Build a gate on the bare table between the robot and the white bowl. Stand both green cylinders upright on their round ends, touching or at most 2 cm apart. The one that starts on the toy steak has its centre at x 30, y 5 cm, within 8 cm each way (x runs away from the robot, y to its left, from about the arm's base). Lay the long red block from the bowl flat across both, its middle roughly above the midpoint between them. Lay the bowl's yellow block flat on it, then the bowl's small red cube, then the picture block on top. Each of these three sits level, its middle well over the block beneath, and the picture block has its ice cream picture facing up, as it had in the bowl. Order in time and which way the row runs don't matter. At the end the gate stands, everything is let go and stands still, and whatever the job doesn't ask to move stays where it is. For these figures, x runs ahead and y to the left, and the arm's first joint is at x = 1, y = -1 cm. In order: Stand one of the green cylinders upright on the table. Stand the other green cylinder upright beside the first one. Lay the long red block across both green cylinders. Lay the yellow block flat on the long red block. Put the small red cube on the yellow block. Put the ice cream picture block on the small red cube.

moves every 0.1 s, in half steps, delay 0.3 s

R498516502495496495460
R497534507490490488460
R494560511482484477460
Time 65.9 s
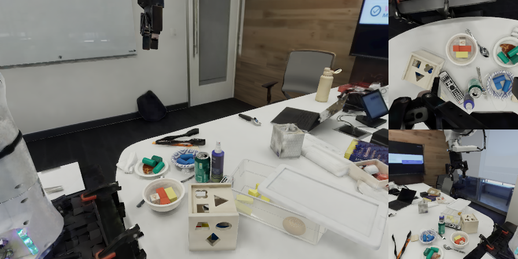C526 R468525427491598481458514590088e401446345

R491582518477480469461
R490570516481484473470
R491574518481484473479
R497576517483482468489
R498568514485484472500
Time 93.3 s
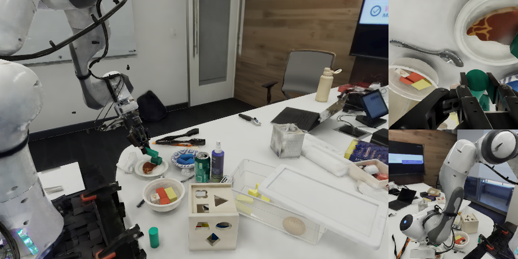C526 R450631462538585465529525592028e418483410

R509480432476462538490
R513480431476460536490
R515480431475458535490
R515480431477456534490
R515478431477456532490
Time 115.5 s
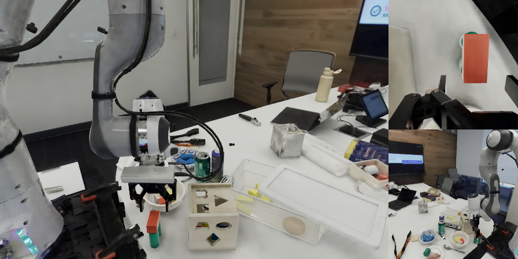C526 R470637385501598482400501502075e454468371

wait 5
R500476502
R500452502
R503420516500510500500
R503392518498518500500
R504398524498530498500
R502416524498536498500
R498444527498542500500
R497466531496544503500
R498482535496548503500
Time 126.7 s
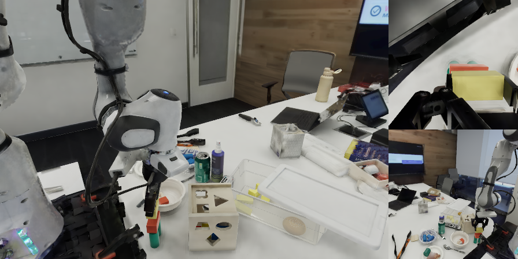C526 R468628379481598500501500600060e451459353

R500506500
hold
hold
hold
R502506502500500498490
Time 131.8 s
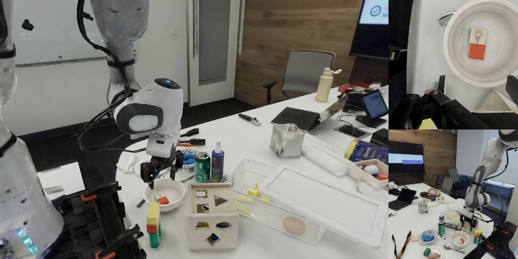C526 R473627406486599510579505561076e450462364

R502542514500510500500
R502538512500508500500
R502530512500508500500
R502526510500506500500
R502524510500506498500
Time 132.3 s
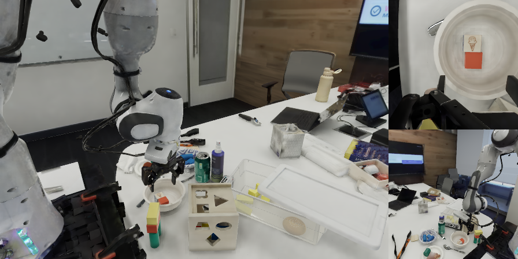C526 R473634409486598511585506553076e456468369

R502522510500506498500
R500520510500506498500
R501514508
R503510506
R505506503
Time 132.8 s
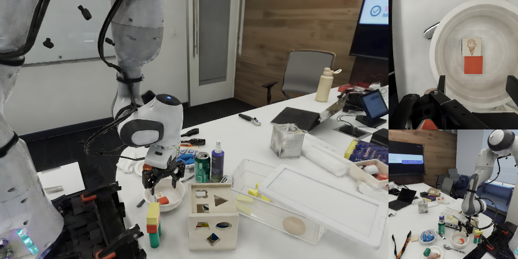C526 R472638410487598512586506550076e459472371

R504502501
hold
hold
hold
hold
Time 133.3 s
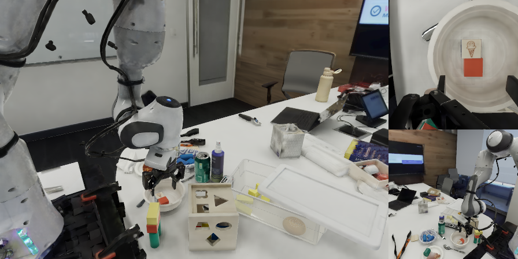C526 R472640411487598512587506550076e460473372

hold
hold
hold
hold
hold
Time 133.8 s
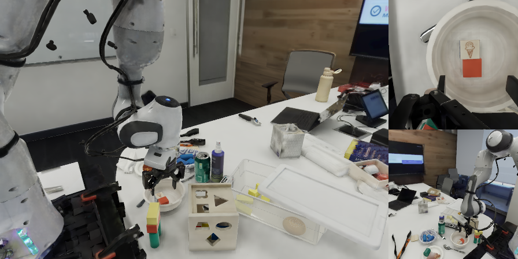C526 R473640411487599512588505548076e460473373

hold
hold
R499522506501500496469
R500538510501498492469
R496550513500498490471
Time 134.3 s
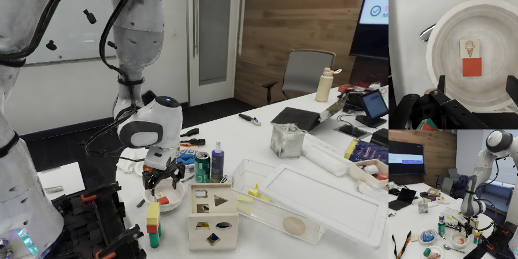C526 R473640411488599512587505549076e460474373

R494552513501498492480
R496548515501500494489
R500538512501502494500
R502532510
R501526506
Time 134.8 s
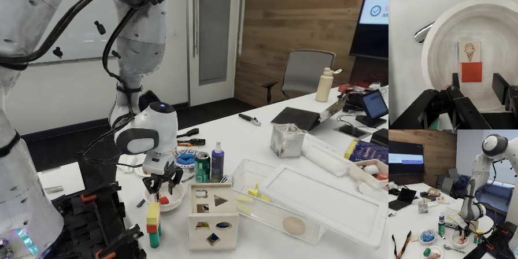C526 R472645412492599512586501550046e462479377

R499522504
R499522504
R499520504
R499514504
R499508504
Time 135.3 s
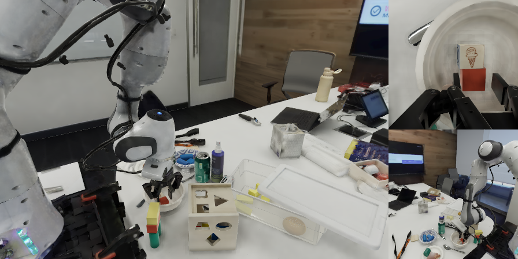C526 R472651413495599512587498550045e465485381

R499504504
R499500504
R499500504
R497500505
hold
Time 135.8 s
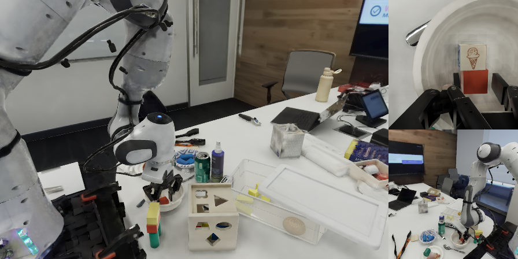C526 R472653413495599512587498550045e466487381

hold
hold
hold
hold
hold
R500500500500498500460
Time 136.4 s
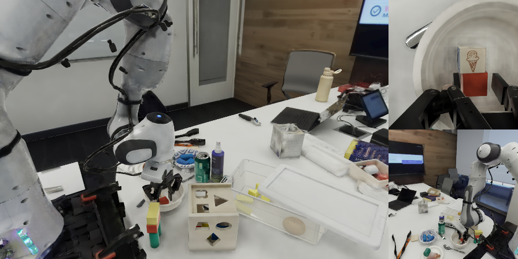C526 R472653413495599512587498549045e466487382

R500500500500498500460
R500498498500500500460
R500498498500500500467
R500498498500500500471
R500498498500500500471
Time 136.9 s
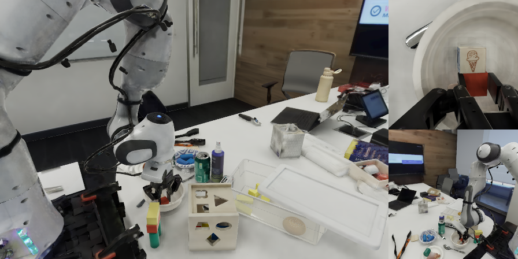C526 R472653413495599513587498550029e466487382

R500498498500500500471
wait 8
R500472498
R500446498
R500398498
R498358498
R490332488499490504490
R483318472499478506490
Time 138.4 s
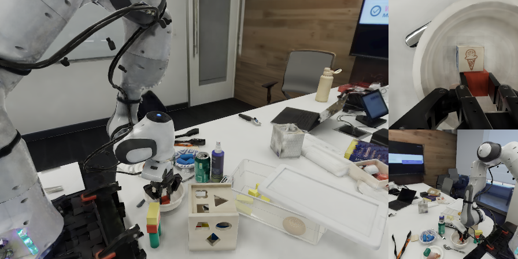C526 R473651413496599513587497550029e464484380

R483360468499480504490
R485388446499470504490
R483414432499458504490
R482432426499448506490
R487442421499444504490e430450433
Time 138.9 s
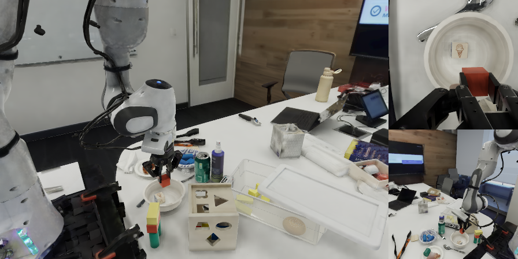C526 R474626413495599514583497556029e450463369

R489452423499442504490e431458451
R488458427499440504490
R487464433501440504490
R487468433501440504490
R489474433501442504490
